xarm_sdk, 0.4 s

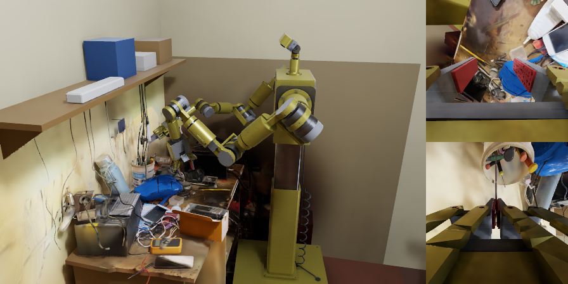R 736 -79 238, 71 50 -49, -57 82 -1, 2. L 479 180 192, -11 -39 -91, 77 55 -32, 60. Camera 126 1768 928, 13 -93 -34, -99 -14 0
right.set_servo_cartesian([736.2, -78.8, 238.0, -179.3, 60.3, -144.5])
right.set_gripper_position(21)
left.set_servo_cartesian([479.3, 179.9, 192.4, -160.5, 13.9, 130.8])
left.set_gripper_position(611)

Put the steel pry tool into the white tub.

right.set_servo_cartesian([738.4, -77.6, 212.0, -179.7, 60.3, -144.8])
right.set_gripper_position(0)
left.set_servo_cartesian([479.4, 179.7, 192.4, -160.5, 13.9, 130.8])
left.set_gripper_position(633)
